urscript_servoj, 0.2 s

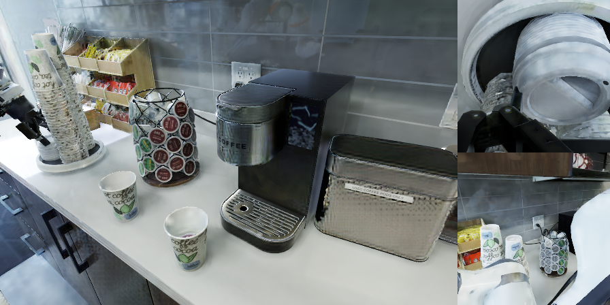R joints 37 25 19 -99 -39 114 116, 459 462 86, 33 -29 -90, 67 74 1, 78. Camera 175 -558 474, 70 53 -48, 59 -80 -2
servoj([0.6528, 0.4354, 0.3348, -1.7266, -0.6746, 1.9947, 2.0261])
rq_move(29)

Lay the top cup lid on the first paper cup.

servoj([0.6612, 0.3991, 0.3519, -1.6916, -0.6378, 1.9193, 1.9895])
rq_move(143)
